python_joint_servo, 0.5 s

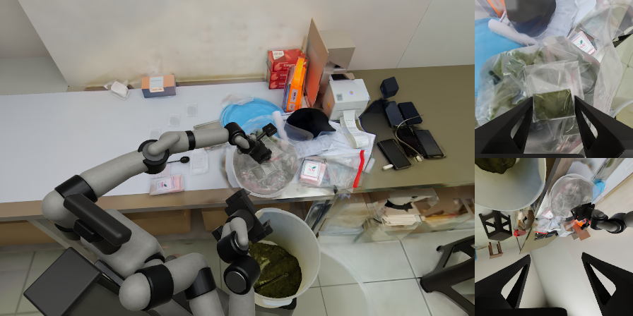R joints 41 71 125 -141 28 -40 -89, 277 -256 388, 80 -1 -61, 30 88 37, 89. L joints -86 -15 -86 -28 115 40 12, 599 -109 175, 51 -25 -82, -40 -92 3, 65. Camera -61 -409 1140, 49 32 -81, 54 -84 0
right.servo_j([0.721, 1.240, 2.185, -2.453, 0.490, -0.703, -1.552])
right.gripper.move(0.089)
left.servo_j([-1.495, -0.262, -1.502, -0.488, 2.013, 0.690, 0.210])
left.gripper.move(0.065)

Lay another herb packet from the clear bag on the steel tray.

left.servo_j([-1.501, -0.263, -1.507, -0.488, 2.017, 0.686, 0.212])
left.gripper.move(0.029)
